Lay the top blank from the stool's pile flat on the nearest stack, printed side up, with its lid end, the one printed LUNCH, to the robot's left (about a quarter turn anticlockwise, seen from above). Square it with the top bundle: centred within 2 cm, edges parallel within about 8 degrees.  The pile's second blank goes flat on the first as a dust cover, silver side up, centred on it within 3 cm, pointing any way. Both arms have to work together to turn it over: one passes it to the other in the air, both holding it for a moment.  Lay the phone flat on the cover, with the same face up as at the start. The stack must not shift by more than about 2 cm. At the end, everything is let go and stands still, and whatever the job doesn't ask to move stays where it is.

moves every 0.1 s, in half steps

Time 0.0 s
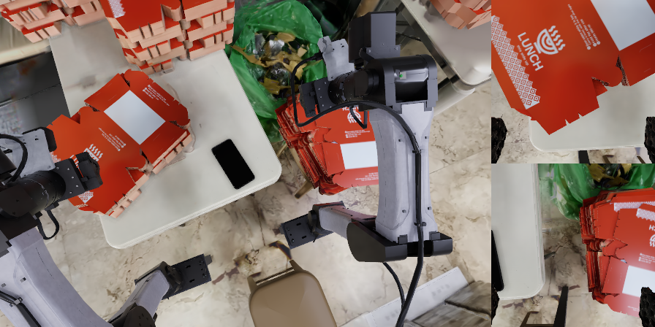C575 R541636328486589543595500530094 L408634283484587546594500534094

R514512502501506504460
R528522504499514510460
R562550509502530521475
R587562516507542533495
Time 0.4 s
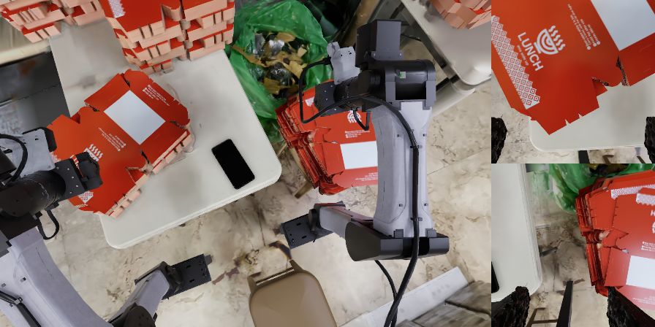C575 R548645327487591539598506518052 L408634283484587546594500534094

R600576519516550542500
R598576529523550546500
R595578532527548545500
R598574535532548544500
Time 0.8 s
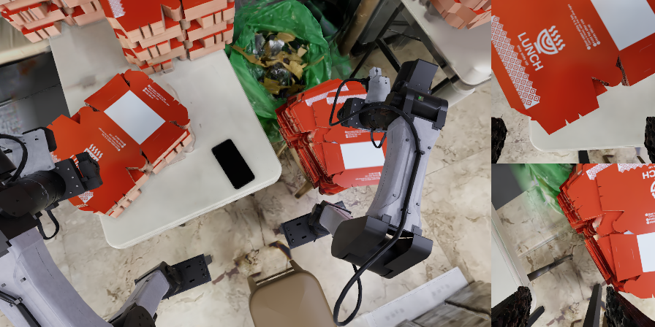C575 R568664326483588544596525485051 L408634283484587546594500534094

R600574529534550543500
R603578526536550541500
R605584516534550541500
R610586507536550541500
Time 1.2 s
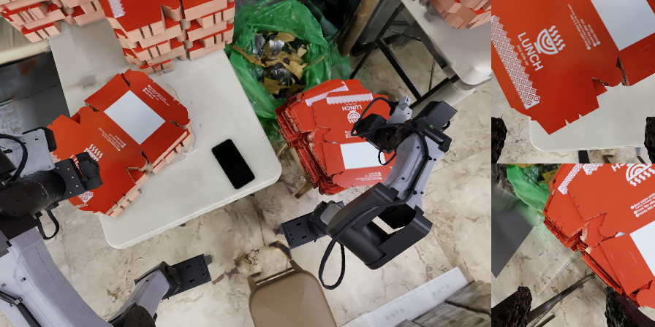C575 R585682324483580557579546459051 L408634283484587546594500534094

R609582495539552538500
R609582486540554536500
R605580473542556534500
R607578465542558534500
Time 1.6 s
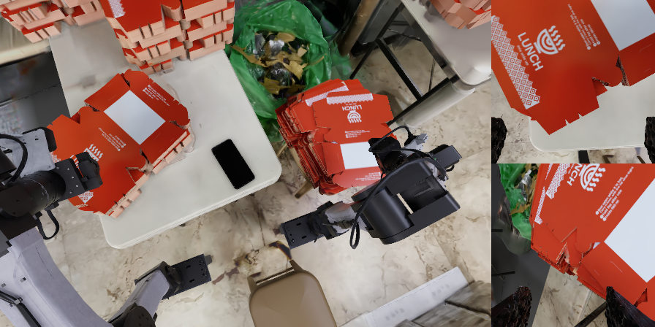C575 R601702317489570570550565443051 L408634283484587546594500534094

R604576454543560533500
R601574449543560531500
R596574439545560527500
R593574434543558524500
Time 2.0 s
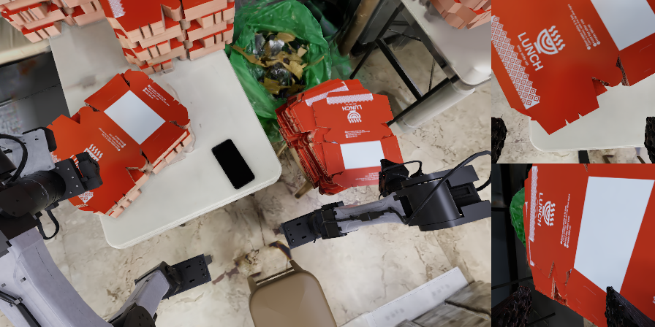C575 R614718306502561579517578440051 L408634283484587546594500534094

R581566437540552519500
R572558443538546514500
R559546460531534507500
R551540473527524501500
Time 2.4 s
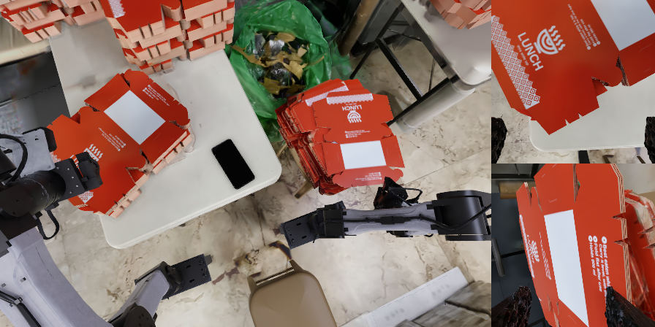C575 R622735294519552584487586450051 L408634283484587546594500534094

R543534487520514495500
R535532495517506492500
R525514501514502494500
R518498503512500493500
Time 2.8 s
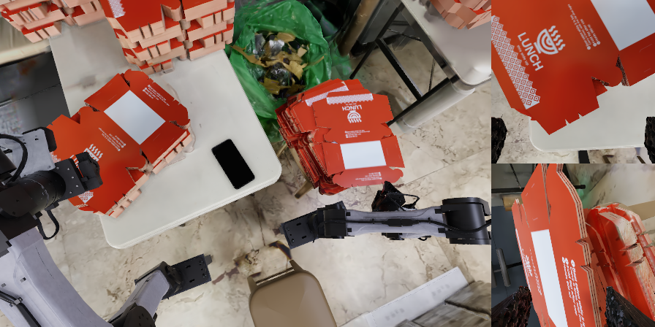C575 R625742293523549584485587454051 L408634283484587546594500534094

R514486502512500495500
R512486503511500497500
R508488502511498499500
R506490502511498499500
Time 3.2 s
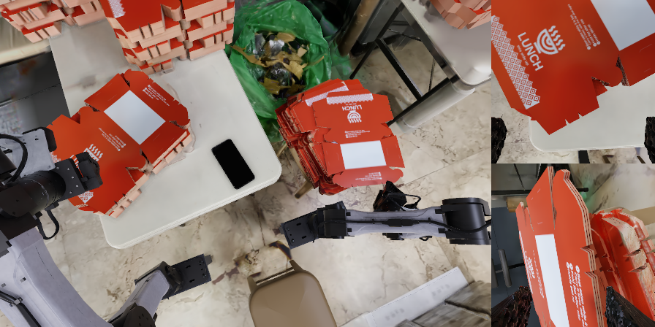C575 R627741293525547585486588455051 L408634283484587546594500534094

R504492501509498498500
R499496502506500502500
R495500503
hold
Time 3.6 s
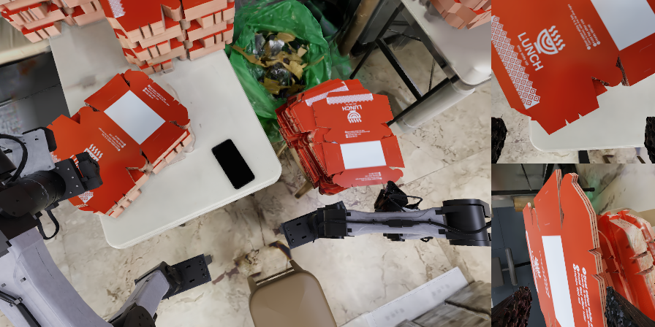C575 R627740293525544586487590458051 L408634283484587546594500534094

hold
hold
hold
hold
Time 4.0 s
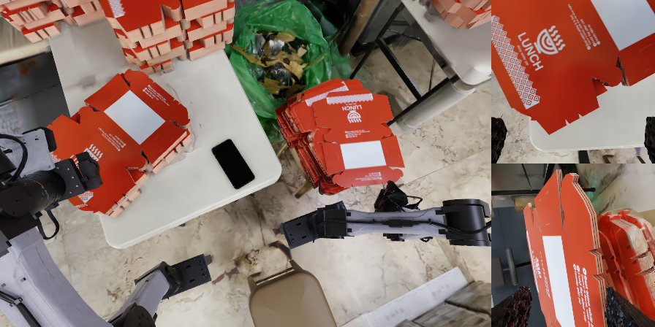C575 R627740293525544586487590458051 L408634283484587546594500534094

R501510502
R505518505
R513534512
R527542516
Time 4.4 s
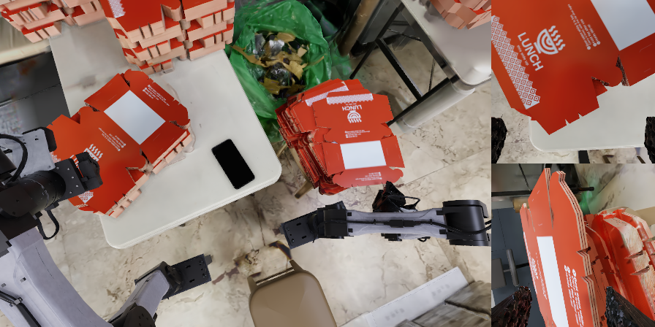C575 R628744293524544587485590459051 L408634283484587546594500534094

R531542523
R527538528
R522532525
R521530520495502495500
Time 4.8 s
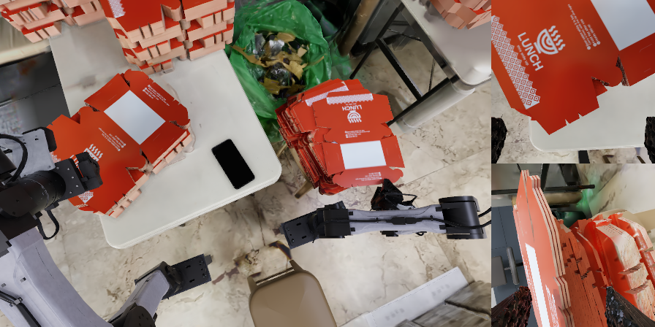C575 R629750297523542588485591460051 L408634283484587546594500534094

R522528510495504495500
R519528505493504494500
R518520501493504496500
R516512500493504496500
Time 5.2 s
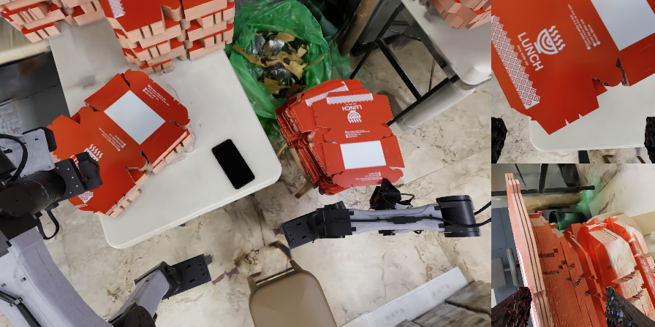C575 R630753298523541588485591461051 L408634283484587546594500534094

R514508502493502496500
R512508501493502496500
R512508501493502496500
R510508501493502496500
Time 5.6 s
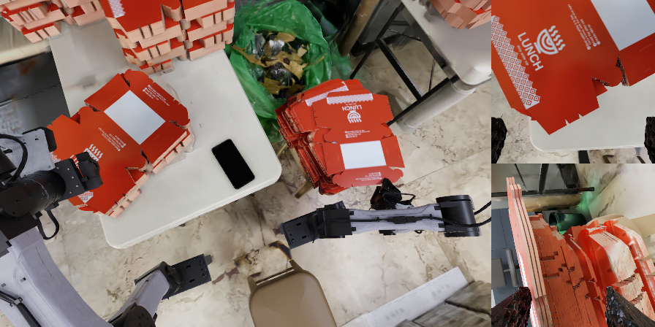C575 R631753298524542588486591461051 L408634283484587546594500534094

R508508500493502496500
R506506500
R504504499
hold
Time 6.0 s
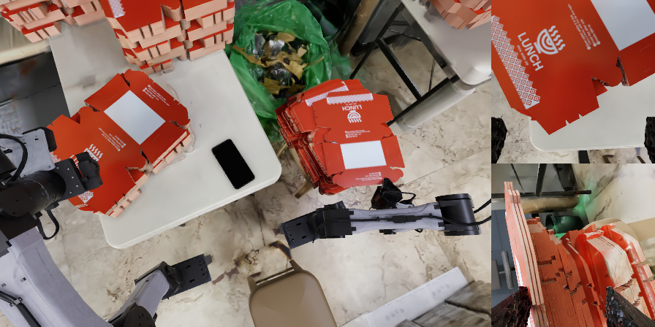C575 R632754299525543587487590459051 L408634283484587546594500534094

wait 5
R503502497
R505502495
R511502489
R515502483
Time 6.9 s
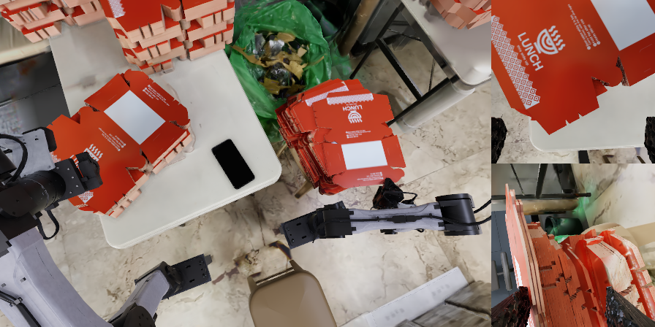C575 R633754299526543586488590458051 L408634283484587546594500534094

R516502480
R516502473
R514502471500500506500
R514502471500500506500
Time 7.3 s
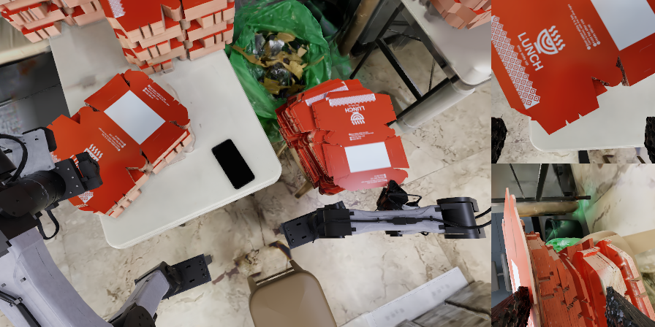C575 R638754296526543586489590458051 L408634283484587546594500534094

R506500479500500506500
R497498487
R492496492
R492494492
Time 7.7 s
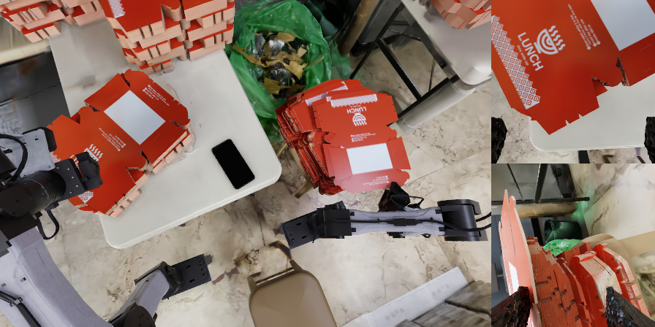C575 R639755295526543586488590458051 L408634283484587546594500534094

R494494492
R494494492
R495494495
R499490498
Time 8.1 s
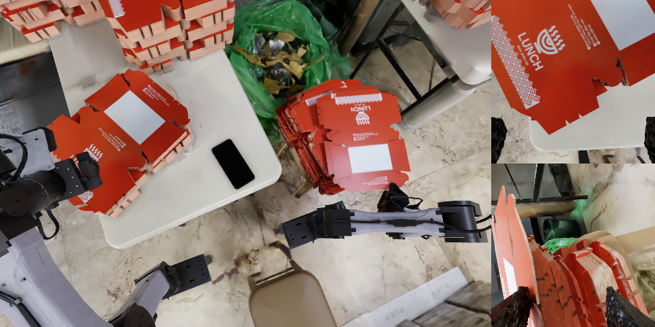C575 R638755294525544586486590458051 L408634283484587546594500534094

R500488500
R502488501
R504488501
R501490502
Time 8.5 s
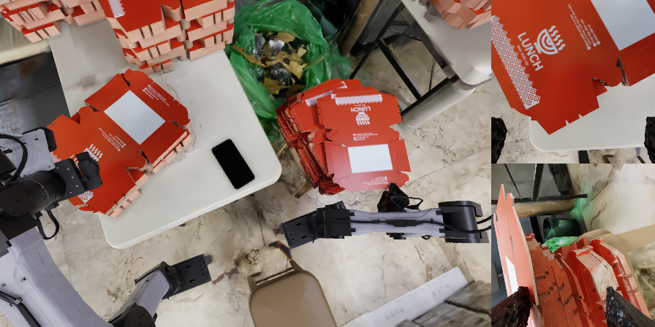C575 R638755294525545586486589458051 L408634283484587546594500534094

R501494502
hold
hold
hold
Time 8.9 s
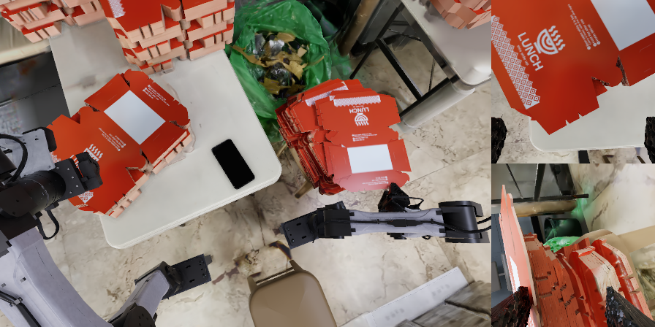C575 R638754294525544586486590458051 L408634283484587546594500534094

hold
R502498499
R505498495
R512498487
R520500479
R529500471
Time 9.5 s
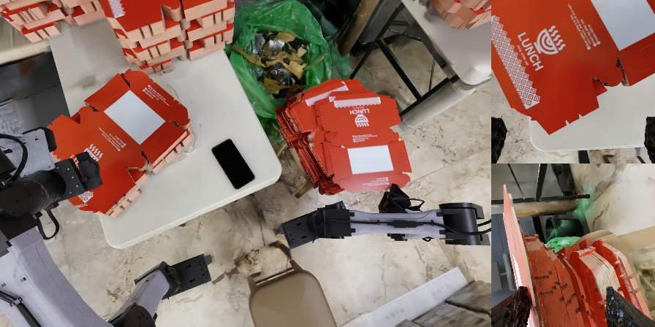C575 R639754292525543587486590459051 L408634283484587546594500534094

R536500468
R533500470
R531500471
R529502471
